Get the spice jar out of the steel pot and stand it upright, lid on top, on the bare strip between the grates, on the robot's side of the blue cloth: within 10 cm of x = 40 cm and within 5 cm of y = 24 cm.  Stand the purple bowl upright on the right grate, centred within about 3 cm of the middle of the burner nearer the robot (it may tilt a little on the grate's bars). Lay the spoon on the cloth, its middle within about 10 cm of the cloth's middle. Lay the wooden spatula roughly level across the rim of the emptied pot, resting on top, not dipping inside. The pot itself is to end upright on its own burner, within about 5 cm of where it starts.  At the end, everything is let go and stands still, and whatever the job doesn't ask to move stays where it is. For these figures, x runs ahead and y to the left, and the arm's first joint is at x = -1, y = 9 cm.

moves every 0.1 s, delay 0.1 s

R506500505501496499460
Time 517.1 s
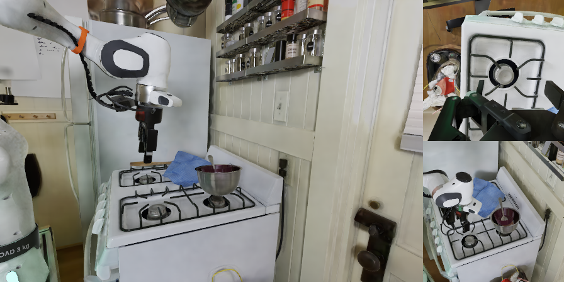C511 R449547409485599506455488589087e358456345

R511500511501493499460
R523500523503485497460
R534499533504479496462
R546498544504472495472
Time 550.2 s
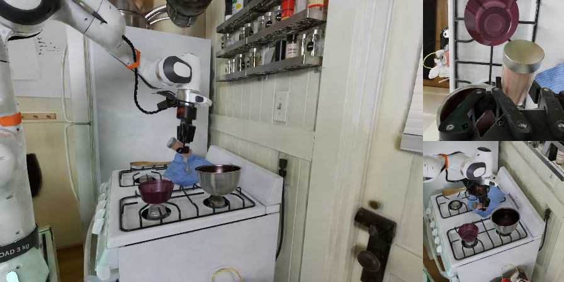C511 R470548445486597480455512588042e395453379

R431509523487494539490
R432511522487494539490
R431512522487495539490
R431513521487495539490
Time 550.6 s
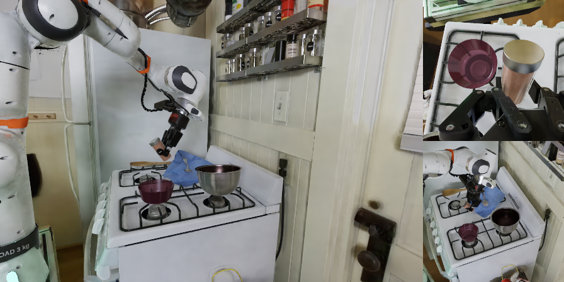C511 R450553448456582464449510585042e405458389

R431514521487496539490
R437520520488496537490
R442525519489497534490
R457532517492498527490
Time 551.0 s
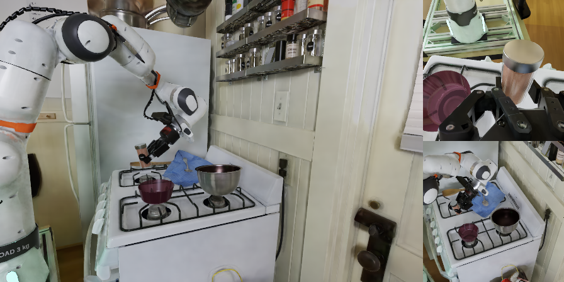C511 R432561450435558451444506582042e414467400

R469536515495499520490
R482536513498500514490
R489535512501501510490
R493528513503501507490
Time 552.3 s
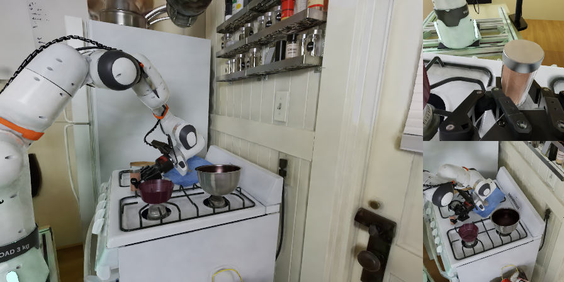C511 R425583451428544447442505582042e423480411

R495501511504500504490
R496500508503500503490
R497500505
R498500502
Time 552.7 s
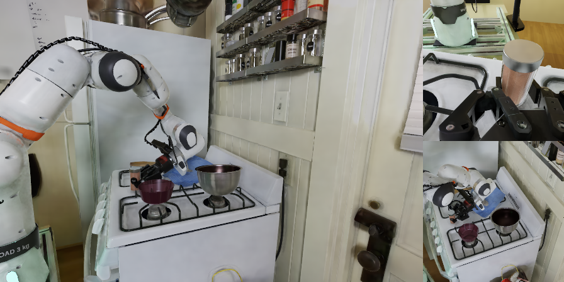C511 R424583454427544448442500582042e424481411

hold
hold
hold
hold
R500500499499500500519
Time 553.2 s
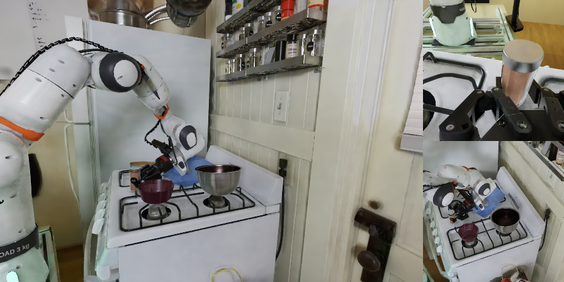C511 R424584454427544448442500582042e424481411

R500499499499500500519
R500499499499500500519
R501498499500500500512
R506490503
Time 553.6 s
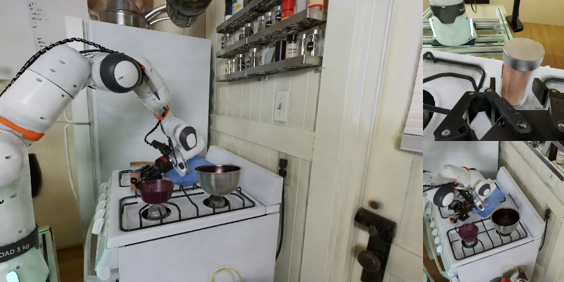C511 R424584453426543448442500582061e424481412

R510482506
R519468512
R525456515
R526451523501502496500
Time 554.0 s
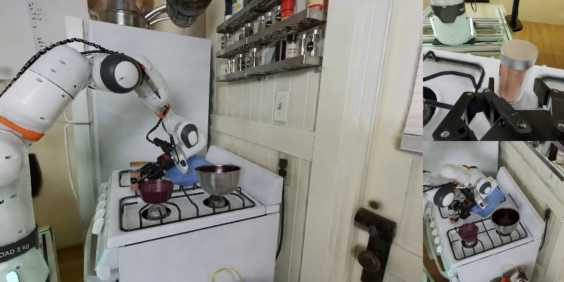C511 R427579457427545448442498581061e424482412

R525451530502503492500
R516457540505505485500
R507460547507506479500
R498464554510507473500
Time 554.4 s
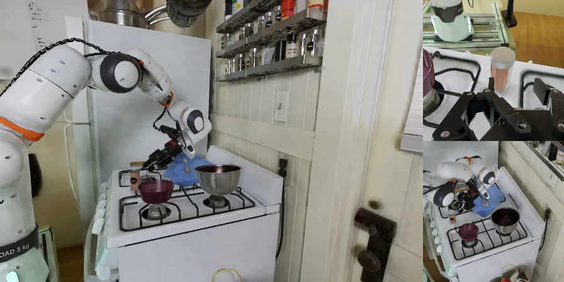C511 R434568468430555454445499583061e422480411

R494467558512508469500
R492471558513508468500
R494475555514509467500
R498484551514509467500
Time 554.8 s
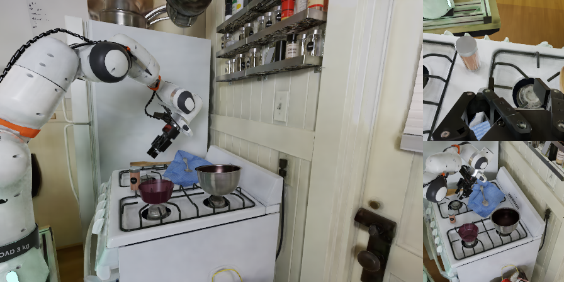C511 R432559492450582472452501588061e412472410

R502492547513509466500
R506499545513509467500
R508505545513509467500
R509507540512508470500
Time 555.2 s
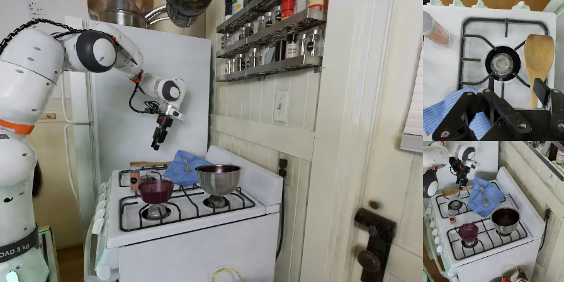C511 R433559510477597489459500591061e404468409

R510508534510507473500
R509505522508506479500
R509502513506505484500
R509499502503504490500
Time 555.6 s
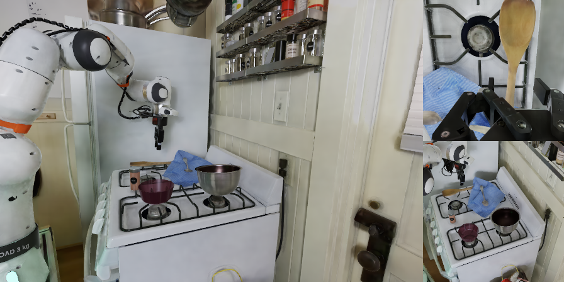C511 R433562521495600499464499593061e401467410

R508497495501503493500
R507497492500502495500
R506497491500501496500
R505497491500501496500
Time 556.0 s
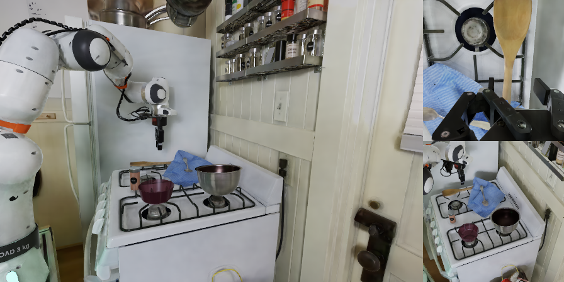C511 R434562522497600500465499594061e400467410

R504497492500501496500
R502496492500501497500
R500496493
R499497495
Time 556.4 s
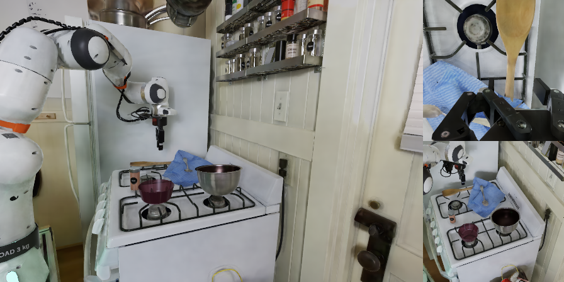C511 R435562520499600500466500594061e399466409

R500498497
hold
hold
R500502502
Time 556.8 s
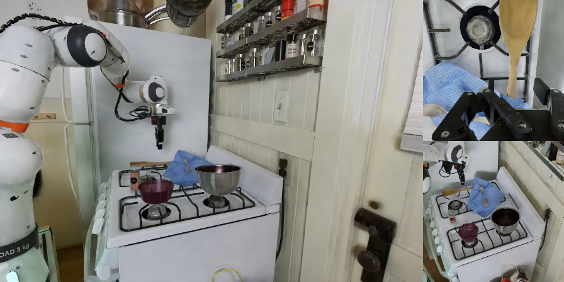C511 R435561519500600500466500594061e399465408

R500502502
R500501502
R500501502
R500501502
R500501502
R500501502
R500501502
R499509505500500500475
R499516508500500500475
R497530511500500500478
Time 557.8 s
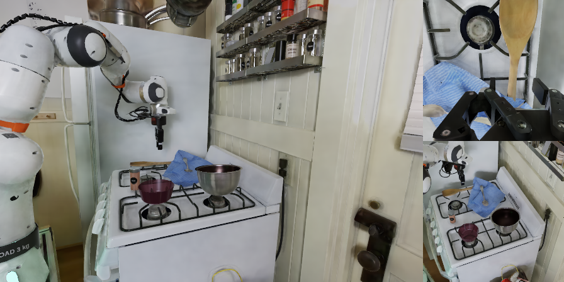C511 R435562519500600500466500594048e399466409

R497542513500500500488
R498544511
R500541507
R501533503
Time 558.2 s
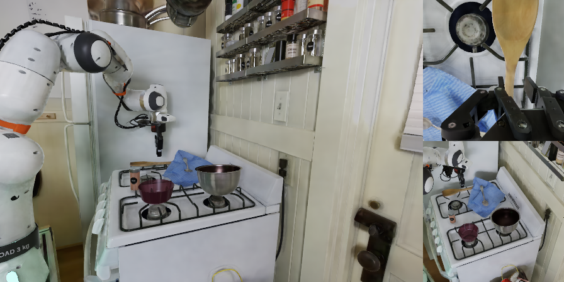C511 R434574523500600500465500594035e400469413

R502525501
R502519500
R502516499
R502511499
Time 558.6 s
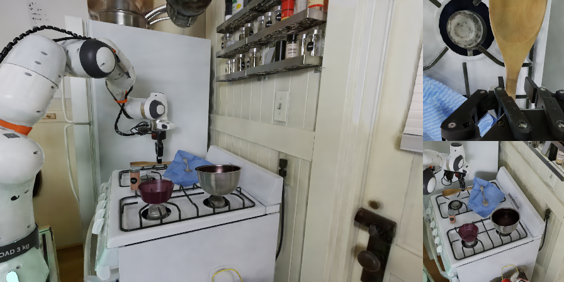C511 R434581523499600500465500594035e401472415

R502506499
R501503499
hold
hold
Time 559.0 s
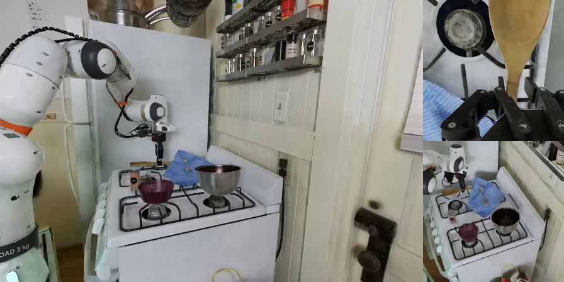C511 R434583523499600500465500594035e402472416

R501500499
R501500499
R501500499
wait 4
R500500499500500500465
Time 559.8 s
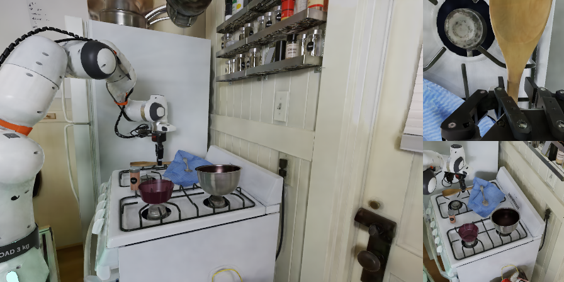C511 R434583523500600500466500594035e402472416

R500500499500500500465
R500500499500500500468
R500499499500500500478
R500500499500500500479
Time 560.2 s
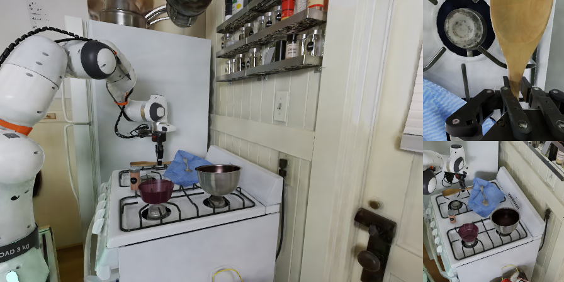C511 R434583523500600500466500594021e401472416

R500500499500500500479
R500500499500500500479
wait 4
R493495497
R486490495
R471489490
R458488486
R445488481
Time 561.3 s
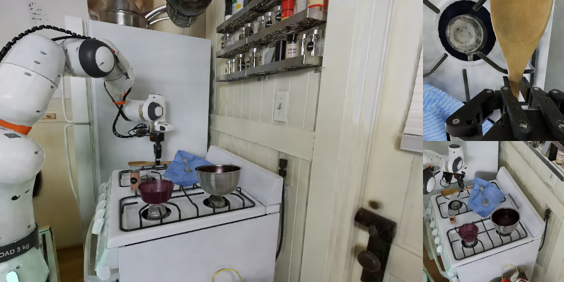C511 R429582521500600500466500594021e399470414

R438489477
R445485476
R455480476
R477467478
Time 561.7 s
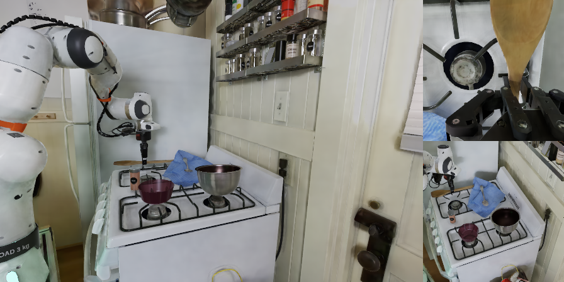C511 R413580516501600499465501594021e394464408

R494456479
R510440478
R519428474
R530426467498499503490
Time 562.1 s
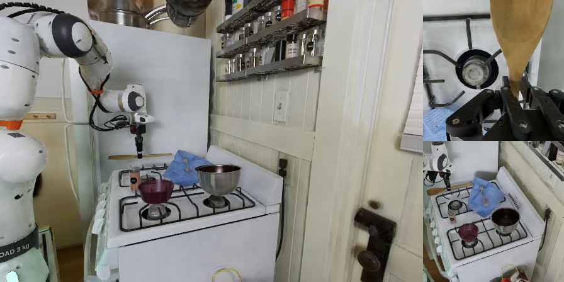C511 R416564510503600501467500594021e390458398

R538429462498498503490
R548445456497497503490
R555461452496497503490
R560478449496497504490
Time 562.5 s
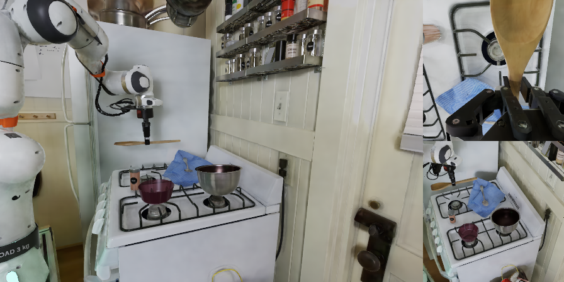C511 R430549499505600500468502595021e389455389

R562490447495497504490
R562496446495497504490
R562498445495497503490
R562496446495496502490
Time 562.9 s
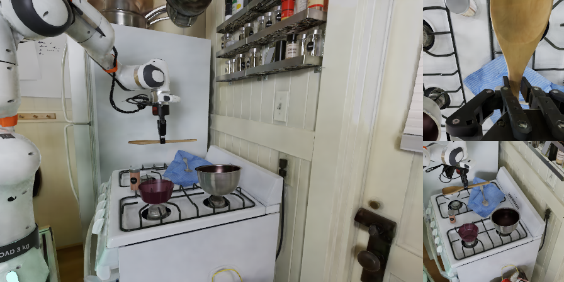C511 R454548482504600496469505595021e392454384

R563495445495496502490
R564494445495496501490
R565493446495496501490
R566493447495496501490
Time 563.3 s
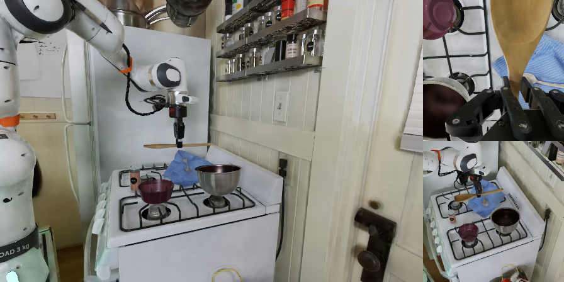C511 R473548468505600493469508595021e395454382

R567494449495496502490
R569494452495496502490
R571495455494496502490
R565500462494496502490
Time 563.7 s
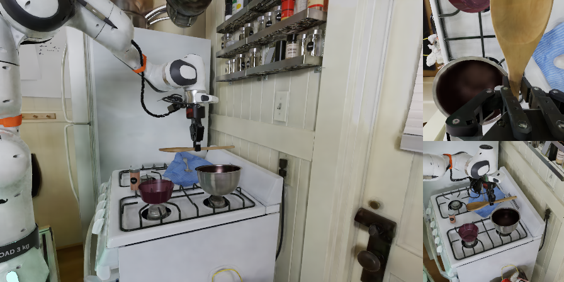C511 R495547449506599490469512594021e400455381

R558504468494496502490
R542512481495496503490
R529518492496496503490
R517522501497496502490
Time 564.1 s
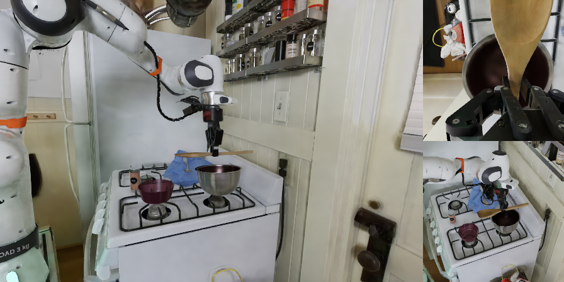C511 R506551440505599486469515594021e405457384

R512523506498496502490
R510521507499496501490
R509519506500496501490
R508512506500496500490
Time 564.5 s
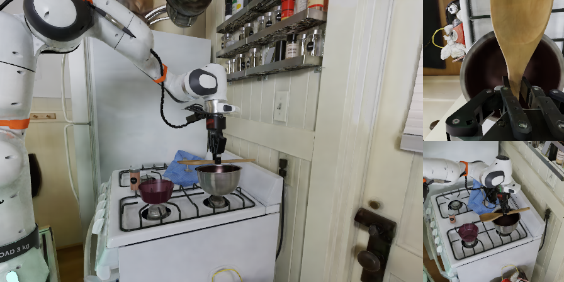C511 R507557441504599485468516594021e408458386

R507506505500497500490
R506502504500497500490
R505499504500497500490
R505499504500497500490
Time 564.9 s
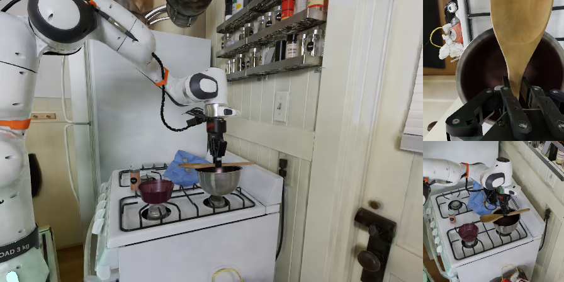C511 R508559441505599485468516593021e409459387

R505499504500497500490
R505499504500497501490
R504499503
R504499503
R504500502
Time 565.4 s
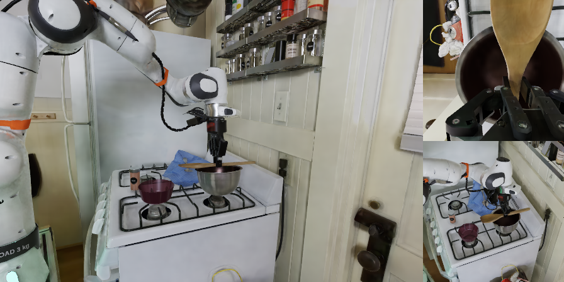C511 R508559442505599485466516593021e409459387

R502500501
hold
hold
R497499500
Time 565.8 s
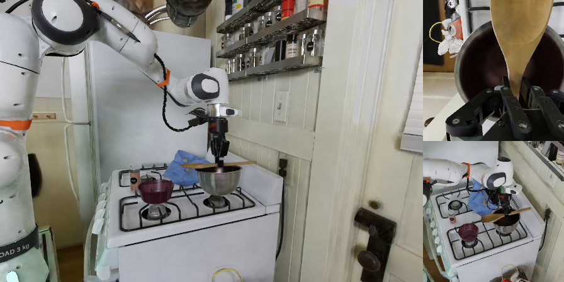C511 R510559442505599485465516592021e410459388

R497499500
R497499499
R497499500
R498500500
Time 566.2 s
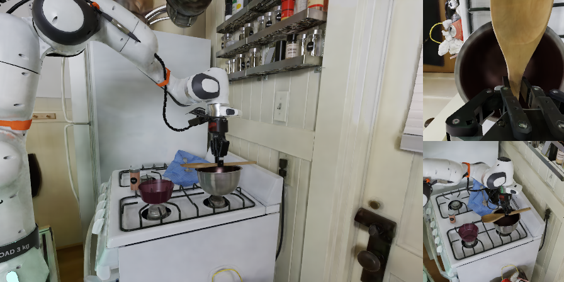C511 R509559442505599484465516592021e410459388

hold
hold
hold
R499499500501500500539
R499499500501500500539
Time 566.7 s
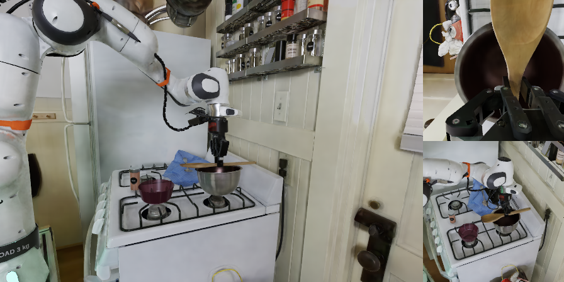C511 R509559442504599485466516593021e410459388

R499499500501500500539
R499498500500500499529
R499491500500500499520
R499484501500500499511
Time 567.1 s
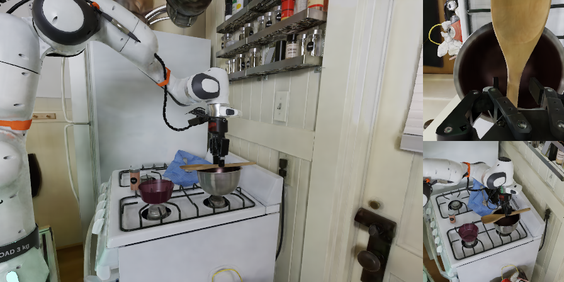C511 R509559442504599485466515593058e410459387

R498469503
R496456505
R495448507
R495446508
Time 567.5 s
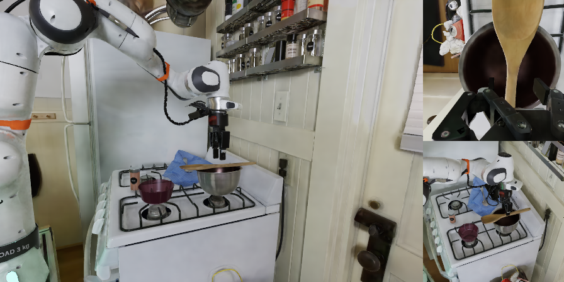C511 R509549444505599485466515593060e409459386

R496456507
R497468506
R498483504
R499494502
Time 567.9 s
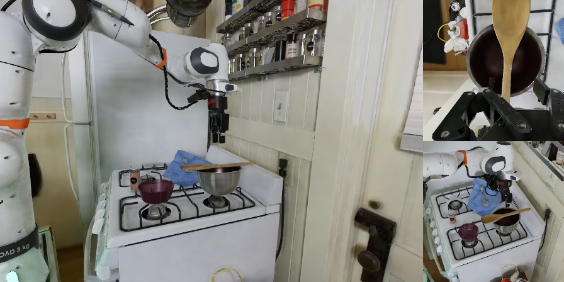C511 R508536445505599486466515593060e407458385

hold
R499502501
R499502501
R499502501
hold
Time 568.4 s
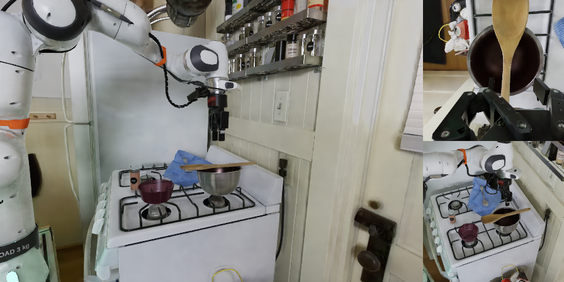C511 R508536445505599485466515593060e407458385

hold
R502501499
R502501499
R502500499
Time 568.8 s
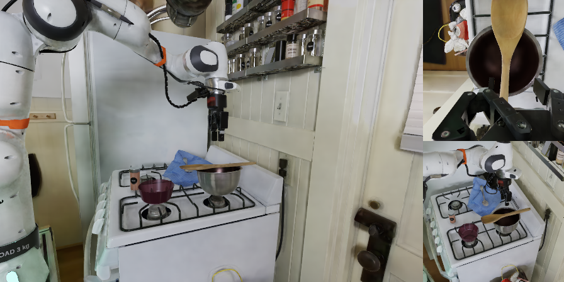C511 R507537446505599485466515593060e407458386

hold
hold
hold
hold
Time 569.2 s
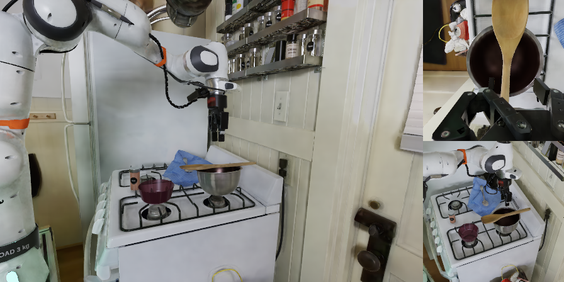C511 R508537445505599485466516593060e407458386

hold
hold
hold
hold
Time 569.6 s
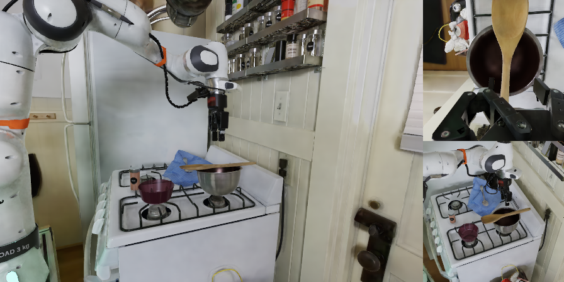C511 R508536446505599485466516593060e407458386

hold
hold
hold
hold
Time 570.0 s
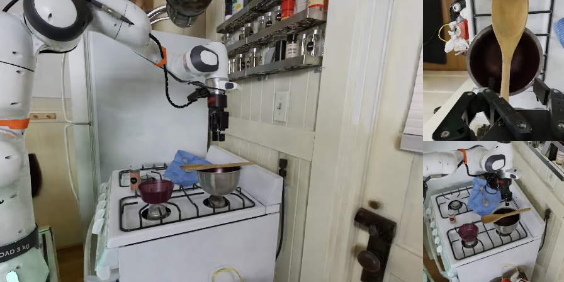C511 R508537446505599485466516593060e407458386

hold
hold
hold
hold
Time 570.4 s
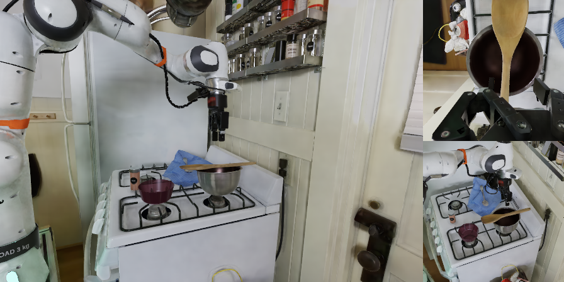C511 R508536446505599485466516593060e407458386

done
